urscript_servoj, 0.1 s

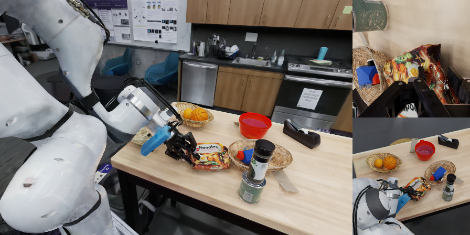R joints -52 -29 62 -167 -54 151 42, 354 -98 34, 21 -72 -66, -18 63 -75, 37. Camera -109 -322 497, 73 48 -49, 56 -83 2
servoj([-0.9138, -0.5015, 1.0858, -2.9234, -0.9490, 2.6389, 0.7305])
rq_move(147)

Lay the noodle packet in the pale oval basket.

servoj([-0.8073, -0.5202, 1.0140, -2.9318, -0.8538, 2.6004, 0.6535])
rq_move(254)
